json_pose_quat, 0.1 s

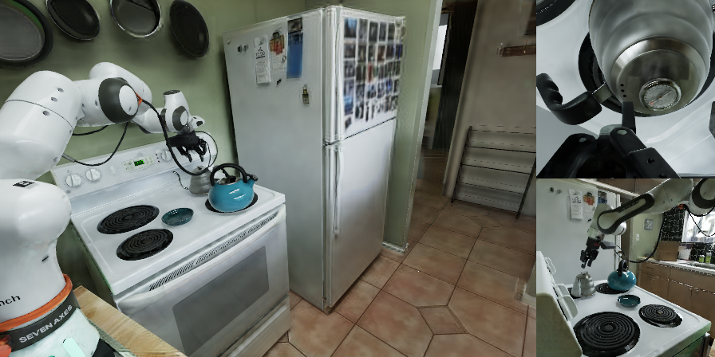R 770 357 178, 31 15 -94, -42 91 0, 55. Camera -77 -600 545, 78 51 -37, 52 -85 -8
{"arm": {"position": [0.770, 0.357, 0.178], "rotation": [0.172, -0.213, 0.961, 0.038], "gripper": 0.055}}

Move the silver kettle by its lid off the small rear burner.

{"arm": {"position": [0.771, 0.356, 0.176], "rotation": [0.169, -0.213, 0.961, 0.038]}}
